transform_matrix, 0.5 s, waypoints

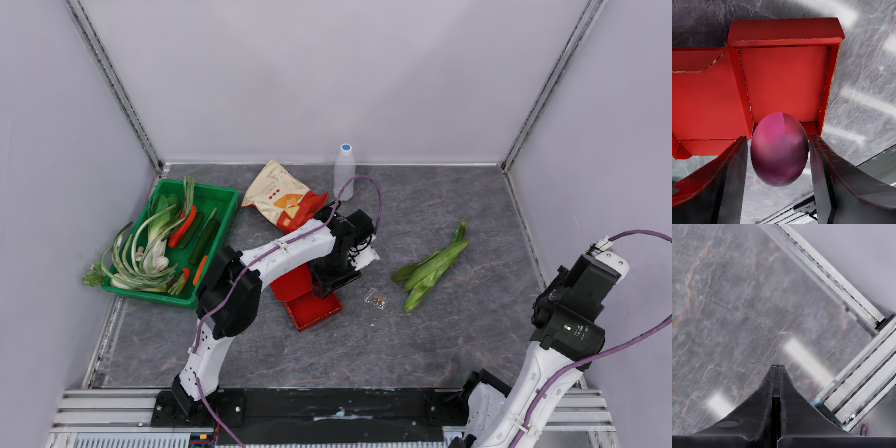R 146 -427 264, 55 -54 -64, -70 -72 0, 0. L 261 33 86, 0 0 -100, -87 -49 0, 40. Camera -160 16 981, 56 -2 -83, 0 -100 2
right matrix: 0.461 -0.697 0.550 0.146 -0.444 -0.718 -0.537 -0.427 0.768 0.003 -0.640 0.264; gripper: 0.000
left matrix: 0.488 -0.873 -0.002 0.261 -0.873 -0.488 -0.003 0.033 0.002 0.003 -1.000 0.086; gripper: 0.040

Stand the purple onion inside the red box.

right matrix: 0.462 -0.696 0.549 0.146 -0.443 -0.718 -0.537 -0.427 0.768 0.005 -0.640 0.264
left matrix: 0.487 -0.873 0.009 0.261 -0.873 -0.487 -0.005 0.022 0.009 -0.005 -1.000 0.046; gripper: 0.026
